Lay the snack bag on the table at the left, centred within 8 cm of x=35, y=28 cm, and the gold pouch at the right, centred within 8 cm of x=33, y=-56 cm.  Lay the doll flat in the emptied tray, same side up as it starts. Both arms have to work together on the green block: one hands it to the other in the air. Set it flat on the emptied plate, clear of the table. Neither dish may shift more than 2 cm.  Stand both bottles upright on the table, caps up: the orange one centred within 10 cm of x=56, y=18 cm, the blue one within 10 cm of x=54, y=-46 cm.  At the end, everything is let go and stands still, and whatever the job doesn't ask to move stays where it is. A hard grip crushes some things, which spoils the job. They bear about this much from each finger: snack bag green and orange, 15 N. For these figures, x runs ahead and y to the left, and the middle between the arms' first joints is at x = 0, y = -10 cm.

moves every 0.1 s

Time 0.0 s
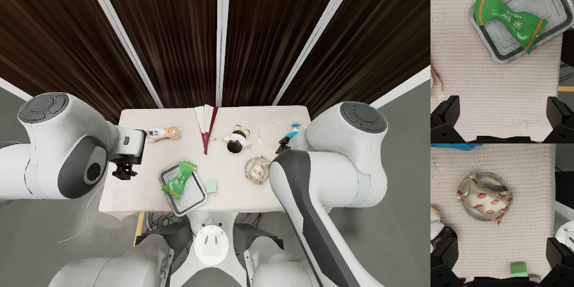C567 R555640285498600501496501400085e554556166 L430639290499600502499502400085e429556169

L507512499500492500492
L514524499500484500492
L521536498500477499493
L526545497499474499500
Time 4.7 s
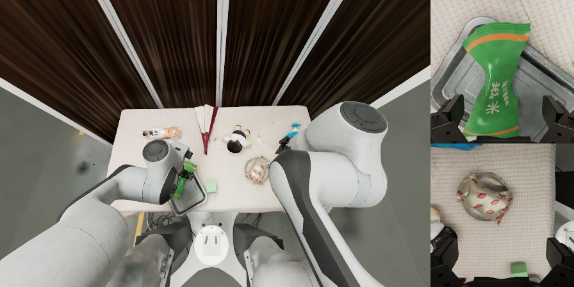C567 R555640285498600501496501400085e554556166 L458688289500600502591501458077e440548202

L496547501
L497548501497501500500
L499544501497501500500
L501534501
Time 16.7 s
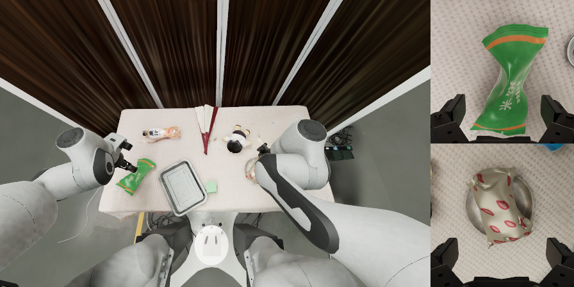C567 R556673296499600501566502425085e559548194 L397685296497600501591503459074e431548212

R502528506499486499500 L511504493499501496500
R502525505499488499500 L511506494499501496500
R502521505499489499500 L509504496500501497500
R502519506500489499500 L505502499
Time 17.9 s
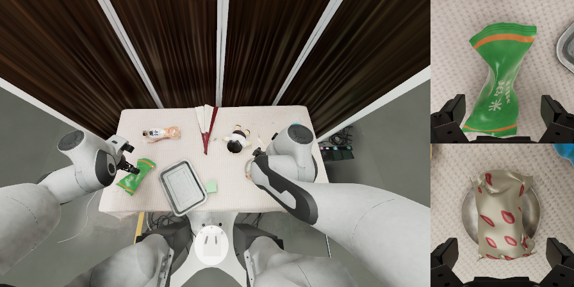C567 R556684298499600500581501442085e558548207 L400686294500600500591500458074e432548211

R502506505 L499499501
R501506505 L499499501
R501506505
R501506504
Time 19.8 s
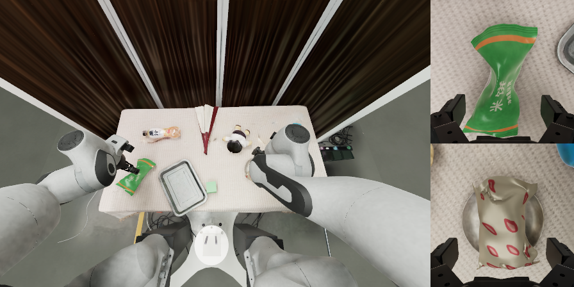C567 R557687300500600501583500444085e558548211 L400686294500600501591500458074e432548211

R500539502
R500541501
R500537501
R500533503
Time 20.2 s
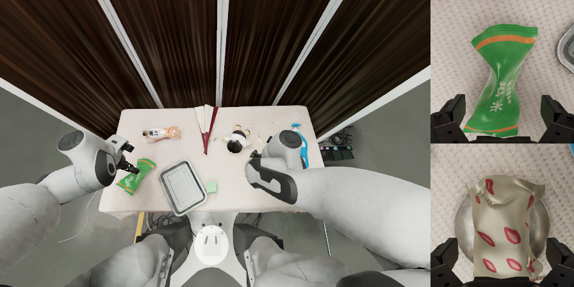C567 R557696300501600501583499445085e555550221 L400686294500600501591500458074e432548211

R500529503
R500525503
R500521504
R499517505
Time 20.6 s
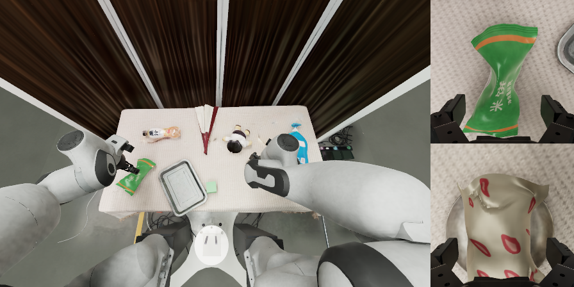C567 R557703300501600500583499445085e554552228 L400686294500600501591500458074e432548211

R498516505
R498516505
R498517505
R498518504
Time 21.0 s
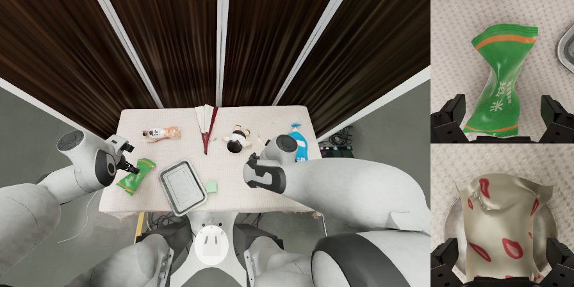C567 R557705300501600501584500445085e553552231 L400686294500600501591500458074e432548211

R499515504
R499513504
R500510505
R500509505
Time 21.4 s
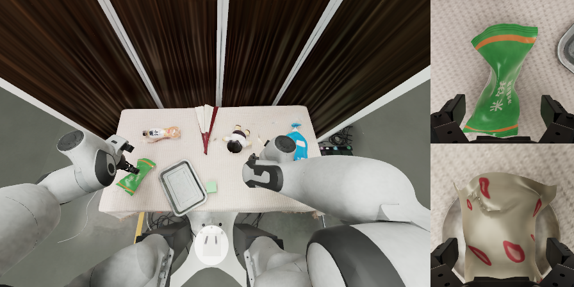C567 R557707300501600500584499445085e552553233 L400686294500600500591500458074e432548211

R500508504
R500508504
R500508503
R501506503
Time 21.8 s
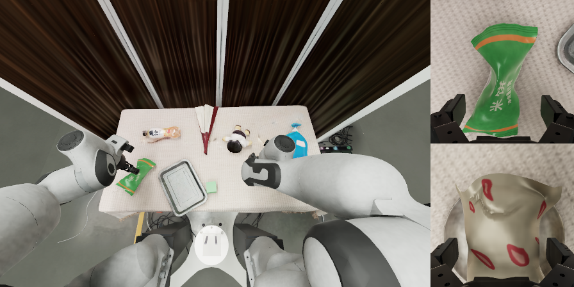C567 R556708300500600500583500445085e552554234 L400686294500600500591500458074e432548211

R502504502
R502501501
hold
R500497499
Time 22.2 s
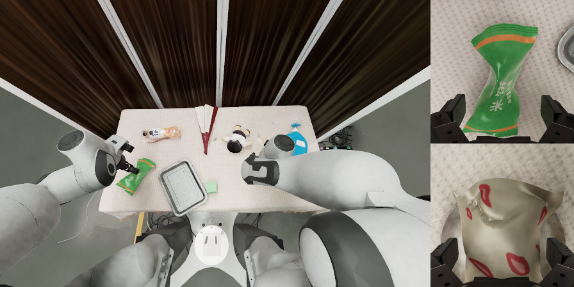C567 R557709301501600499583499444085e552555236 L400686294500600500591500458074e432548211

R499497499
R498497499
R499497499
R499497499
R499497499
R499497499
R499497499
R499497499500500501460
R499497499500500501460
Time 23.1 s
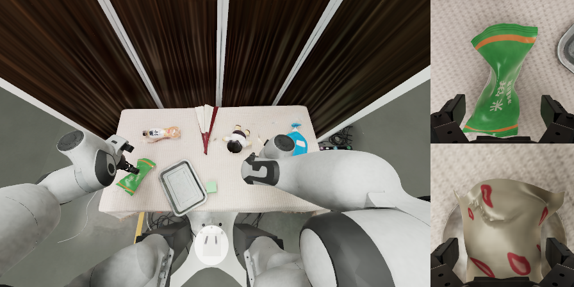C567 R557709301500600500583500444076e552555236 L400686294500600500591500458074e432548211

R499498498500500500460
R500499497500500500460
R500502495499500500460
R500502495499500500460
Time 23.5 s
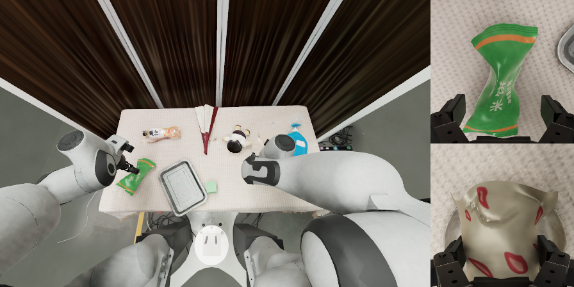C567 R557708301500600500583500444065e552554235 L400686294500600500591500458074e432548211

R501483496499501500460
R503464497
R514461493500508500490
R526463489501515500490
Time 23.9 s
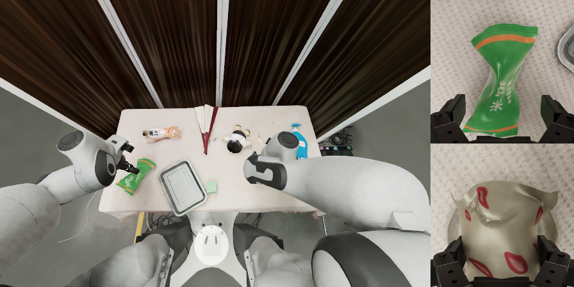C567 R558702301499600499581500442065e554552229 L400686294500600500591500458074e432548211

R537475482501522499490
R544488476500525499490
R546496475499527499490
R546500476499528499490
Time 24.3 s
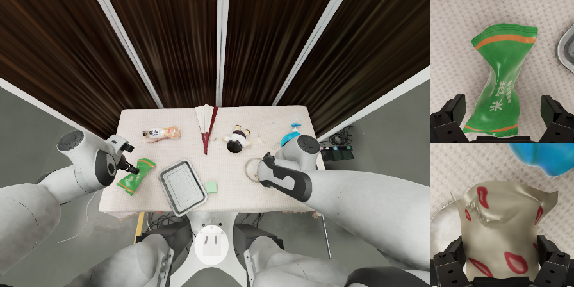C567 R570698295499600500565501424065e558550220 L400686294500600500591500458074e432548211

R546501478499528499490
R546500480500528498490
R546499481500528498490
R546498481501528498490
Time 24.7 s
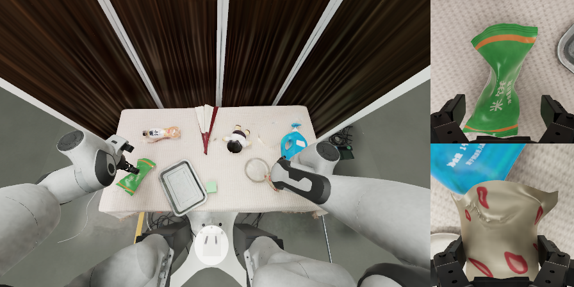C567 R584699289499600499541500409065e561549218 L400686294500600500591500458074e432548211

R546498481501528498490
R546498481501528498490
R546499481501528498490
R545499482501527498490
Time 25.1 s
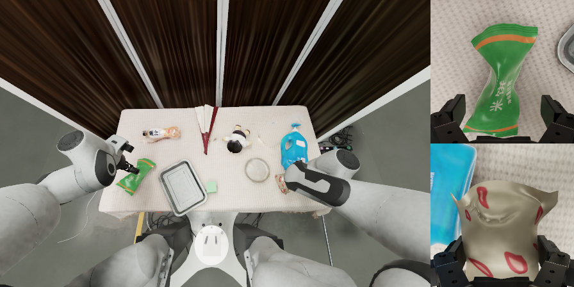C567 R597699283498600499514499401065e564549217 L400686294500600500591500458074e432548211

R534499488501519498490
R527507493501515498490
R520514497500512498490
R517519499500511498490
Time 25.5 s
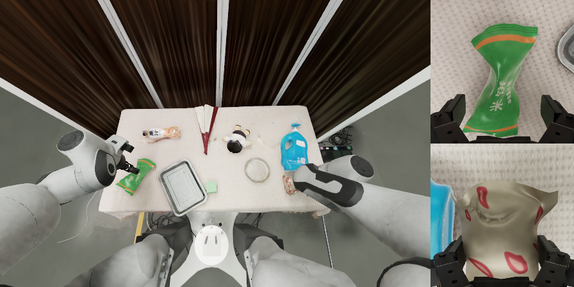C567 R604699279498600501499501400065e565550216 L400686294500600500591500458074e432548211

R516522498499508498490
R514524498498505497490
R512523500498502497490
R510521502499501497490
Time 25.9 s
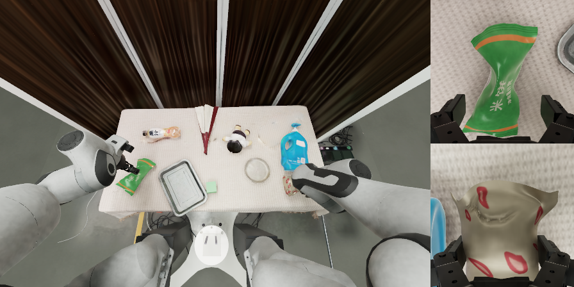C567 R606703278498600501493501400065e566551221 L400686294500600500591500458074e432548211

R509519504
R509517505
R510516505
R511516505
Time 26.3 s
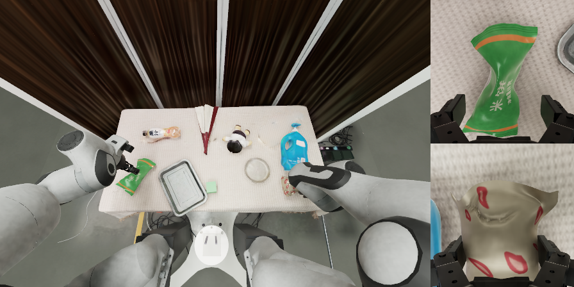C567 R605707278498600501493501400065e566552226 L400686294500600500591500458074e432548211

R512513505
R512511505
R512509506
R511507506
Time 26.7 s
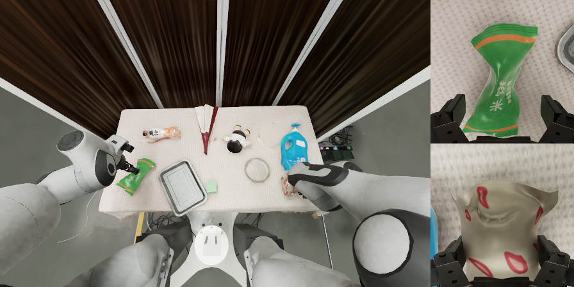C567 R605708277498600501493501400065e566553228 L400686294500600500591500458074e432548211

R511507506
R511507506
R510507505
R507506503
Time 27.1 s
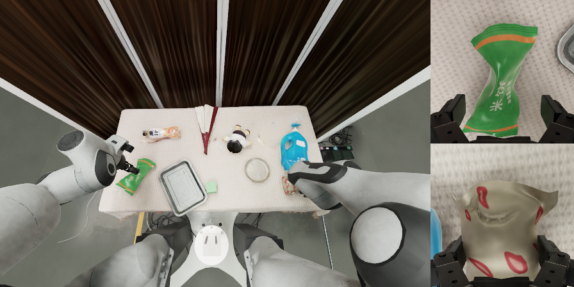C567 R607709279500600501493501400065e567553230 L400686294500600500591500458074e432548211

R504504502
R502502500
hold
hold
hold
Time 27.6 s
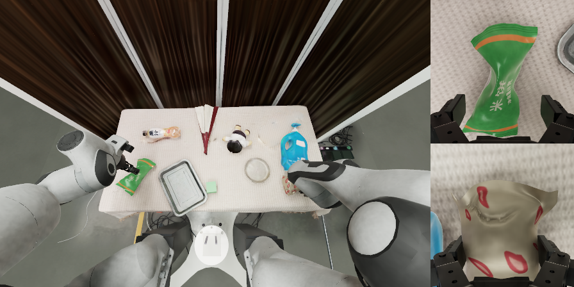C567 R608710279500600500493500400065e567554232 L400686294500600500591500458074e432548211

R500501499499500500514 L514500506500505500469
R500500499499500500511 L528500512500510500469
R500500499499500500511 L540500517500514500470
R500500500500500500507 L535500516500511500485
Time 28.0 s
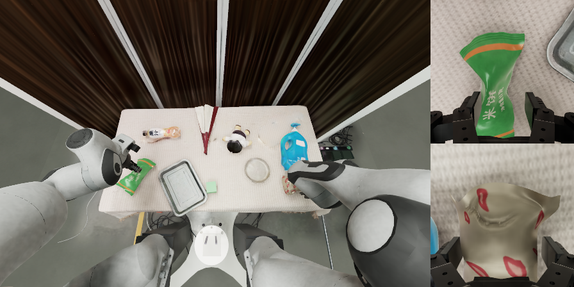C567 R608710278500600499493499400076e567554232 L406686296499600500586501450044e433548211

R499498502 L537500518500512499500
R499497503 L537500521500512499500
R499497503 L542500524500514499500
R499497502 L534501520500511498500
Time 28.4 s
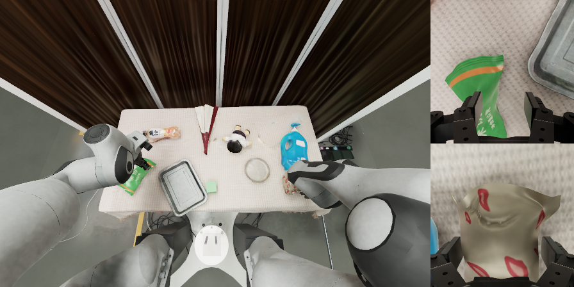C567 R608711278500600499493499400076e567554233 L417685300498600501579502439043e434548211

R498492502 L537504521499512498500
R498487502 L539506522499513498500
R498482502 L544507525498515498500
R497482502 L536508522498511497500
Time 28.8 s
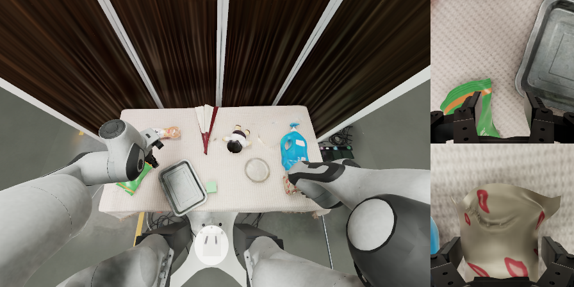C567 R609710279502600499495499400076e567554232 L426684303498600502572503430043e435548212

R494470501 L537508524498512498500
R492459499500502502500 L539509525498513498500
R491449500501502503500 L544509527498516498500
R490456498502502503500 L535509522498512499500
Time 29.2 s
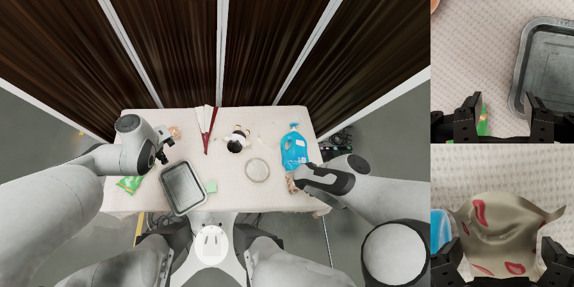C567 R611703280503600498495498400076e567552225 L436684308499600502562502422043e435548216

R489455496502502503500 L537509523498513499500
R489455493501502503500 L538509524498514499500
R490453490500502502500 L543509526498515499500
R492463490 L535509522498512499500
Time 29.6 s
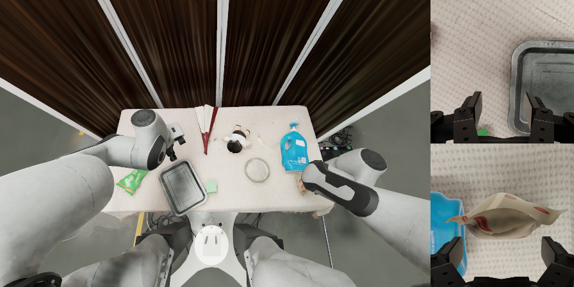C567 R609690281501600500495500400076e565549209 L448684313499600502550502413043e435549221

R494474490 L537509523498512499500
R494486490 L539510524498514499500
R493494489 L544510526498516499500
R493498488 L536510523498512499500
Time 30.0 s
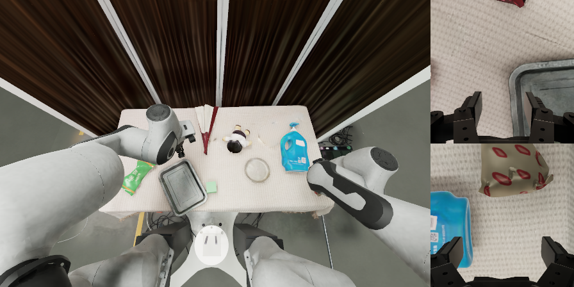C567 R610685282501600501495501400076e564548203 L458684317499600502538502408043e434550226

R493499488 L539510523498512499500
R493498490 L540511524498513500500
R494497493 L545511526498515500500
R495497496 L537511523498512499500
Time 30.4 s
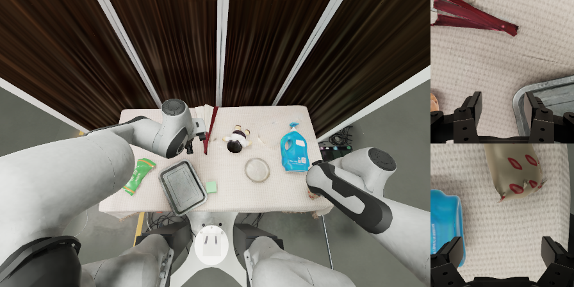C567 R608685279501600499494499400076e564548201 L469684322499600502526502403043e435552232

R497497498 L539511524498512499500
L540512525498514499500
L544512527498516500500
L536512522498512500500
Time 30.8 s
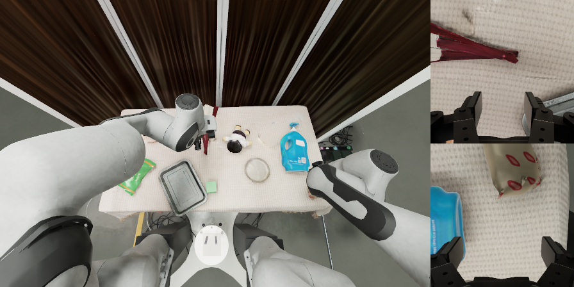C567 R607684279500600500493500400076e564548199 L479684326500600501513502401043e435555239

R501502501 L539513523498512499500
R501502501 L541513524498513499500
R501502501 L545513527499516500500
R501502501 L536513523499512500500
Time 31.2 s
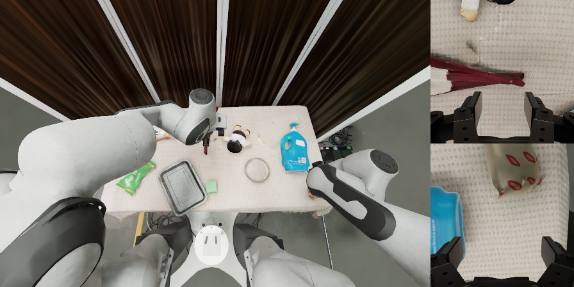C567 R607684279500600500493500400076e564548199 L490684331500600501500501400043e437558245

R501502501 L539514524498512500500
R501502501 L540515524498513500500
R501502501 L542515526498515500500
R501502501 L537515523499512500500
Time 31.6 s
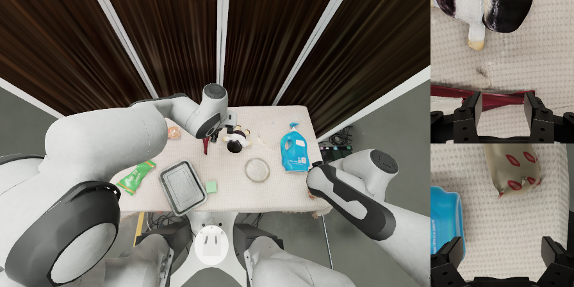C567 R607684279500600500493500400076e564548199 L500684335500600501487501401043e439562251

R502502501 L534516522499511500500
R502502501 L529516520499509500500
R502502501 L526516519499508501500
R502501501 L523515518499507501500
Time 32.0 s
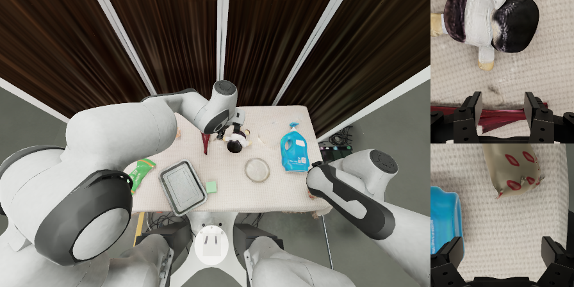C567 R607685278500600500493500400076e564548199 L508684339501600501478501402043e441566256

R502501502 L520515516499507501500
R502500502 L517515514499506501500
R502499503 L515515513499505501500
R502499503 L514516513499504501500
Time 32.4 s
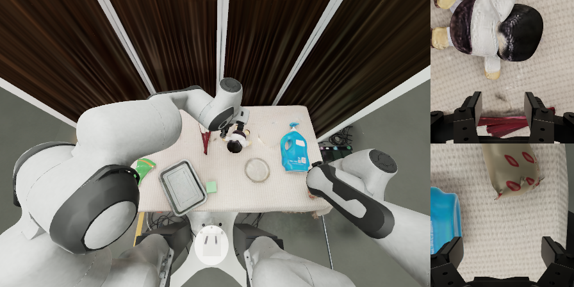C567 R608685279500600500493500400076e564548199 L512684340501600500473500404043e443568258

R501499502 L514516513500504501500
L514516512500504501500
L511516511500503501500
L508516509
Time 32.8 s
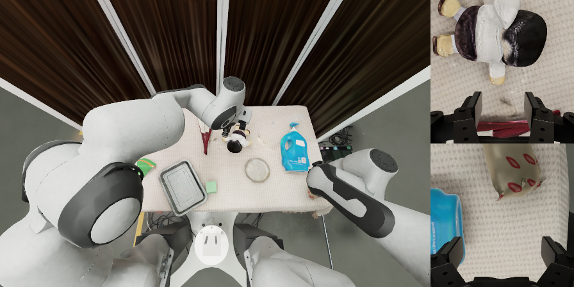C567 R608685279500600500493500400076e564548200 L514684342501600500470501404043e444569260

L506516509
L504515508
L504515508
L504515508
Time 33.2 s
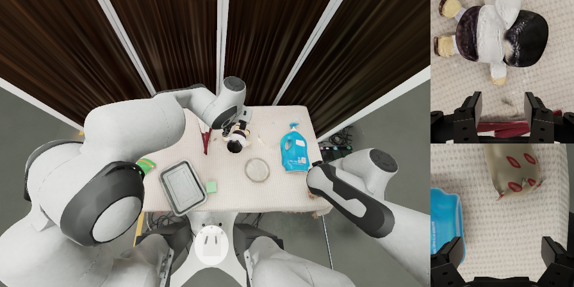C567 R608685279500600500494500400076e564548200 L515684342501600501470501405043e444570260

L504515507
L504512505
L502508504
L500502502
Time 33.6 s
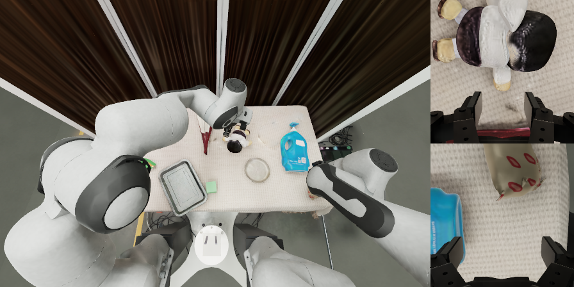C567 R608685279500600500494500400076e564548200 L516689344501600500469500405043e445573263

L499497501
L498495499
L498495498
L497496497
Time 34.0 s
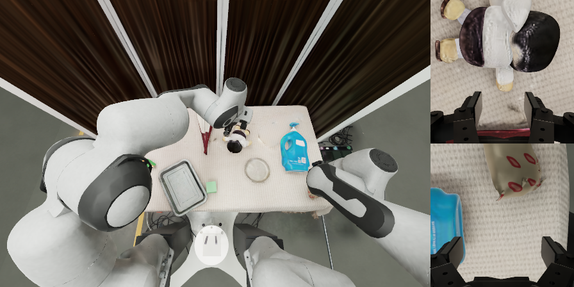C567 R608685279500600500494500400076e564548200 L516689345501600500469500405043e445574264

L497496497
L497497497
L497497497
L498498497
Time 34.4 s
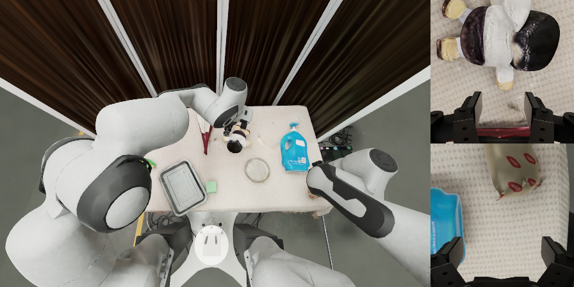C567 R608685279500600500494500400076e564548200 L516688345500600500469500405043e445574263

L498500496
L498501496
L498502497
L499501499
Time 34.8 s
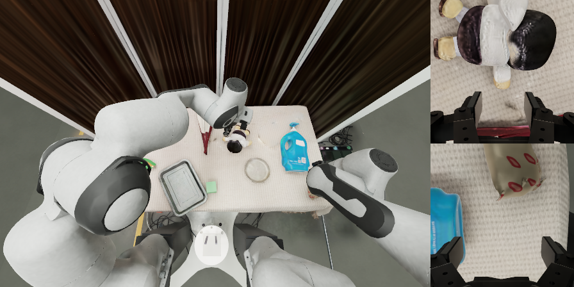C567 R608685279500600500494500400076e564548200 L516688344500600500469500405043e445573263

hold
hold
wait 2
L501516501
L500531502
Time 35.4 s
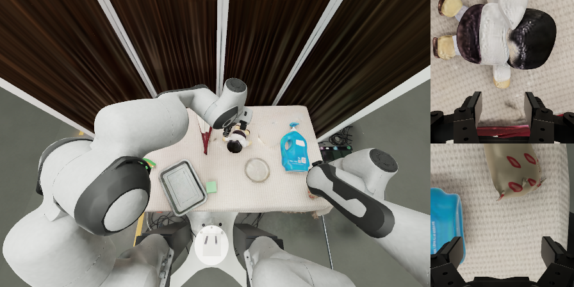C567 R608685279500600500494500400076e564548200 L515688344499600500469500405043e445573263

L500543502
L502540502
L505540503
L506536504
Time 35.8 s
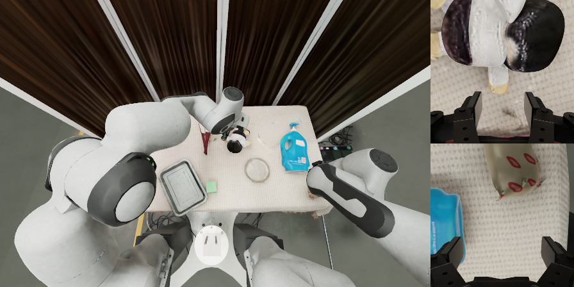C567 R608685279500600500493500400076e564548200 L514698343499600500469500405043e446576265

L506532505
L506528505
L507524506
L507520506
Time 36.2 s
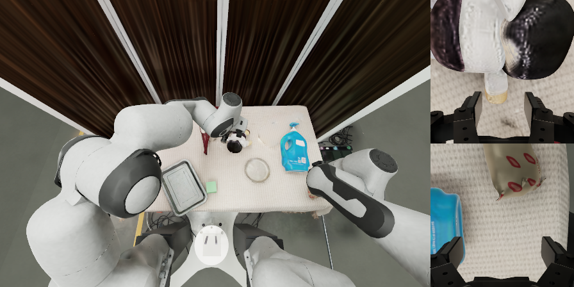C567 R608685279500600500493500400076e564548200 L513705342499600500469500405043e447579268

L507517507
L507516507
L507516507
L507517507
